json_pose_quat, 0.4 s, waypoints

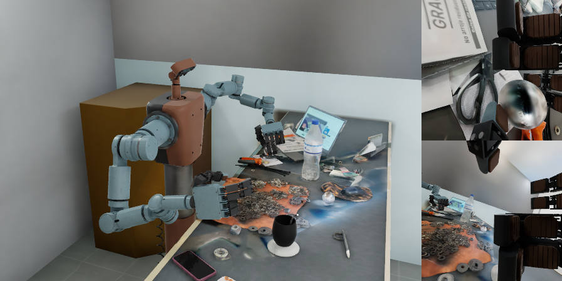R 423 -479 254, 20 98 0, -97 20 15, 70, tips -74 -65 114, -91 -146 119, -68 -159 116, -14 -81 61, 5 -92 52. L 366 349 49, 10 9 -99, 64 -77 0, 42, tips -66 80 100, -83 142 115, -57 146 113, -12 83 61, 8 92 54. Base. Head -6 49. Camera 770 -1669 850, -32 88 -34, 94 34 0
{"right": {"position": [0.423, -0.479, 0.254], "rotation": [0.513, -0.403, 0.579, 0.489], "gripper": 0.070, "thumb": [-0.074, -0.065, 0.114], "index": [-0.091, -0.146, 0.119], "middle": [-0.068, -0.159, 0.116], "ring": [-0.014, -0.081, 0.061], "little": [0.005, -0.092, 0.052]}, "left": {"position": [0.366, 0.349, 0.049], "rotation": [0.025, -0.938, -0.340, -0.063], "gripper": 0.042, "thumb": [-0.066, 0.080, 0.100], "index": [-0.083, 0.142, 0.115], "middle": [-0.057, 0.146, 0.113], "ring": [-0.012, 0.083, 0.061], "little": [0.008, 0.092, 0.054]}, "base": [0.000, 0.000, 0.000], "head": [-0.099, 0.848]}

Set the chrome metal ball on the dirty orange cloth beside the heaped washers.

{"right": {"gripper": 0.072, "ring": [-0.014, -0.082, 0.062], "little": [0.005, -0.092, 0.053]}, "left": {"position": [0.367, 0.350, 0.068], "rotation": [0.024, -0.938, -0.340, -0.064], "gripper": 0.020, "thumb": [-0.066, 0.080, 0.101], "middle": [-0.057, 0.145, 0.113], "ring": [-0.012, 0.082, 0.061]}}
